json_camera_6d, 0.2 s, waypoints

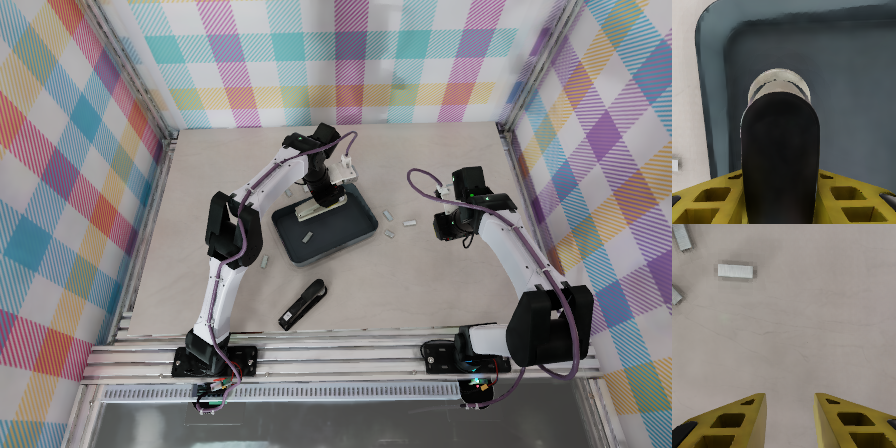R 284 11 945, -2 16 99, 97 -23 6, 23. L -22 -77 1034, 23 37 90, 42 80 -44, 26. Camera 951, -1 -50 -87
{"right": {"position": [0.284, 0.011, 0.945], "rotation": [-0.239, -0.960, 0.146, 0.971, -0.232, 0.061], "gripper": 0.023}, "left": {"position": [-0.022, -0.077, 1.034], "rotation": [0.878, -0.478, -0.032, 0.418, 0.797, -0.436], "gripper": 0.026}}

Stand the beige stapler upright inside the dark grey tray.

{"right": {"position": [0.283, 0.011, 0.945], "rotation": [-0.239, -0.960, 0.146, 0.971, -0.232, 0.061], "gripper": 0.023}, "left": {"position": [-0.014, -0.070, 1.065], "rotation": [0.884, -0.468, 0.017, 0.423, 0.783, -0.455], "gripper": 0.014}}
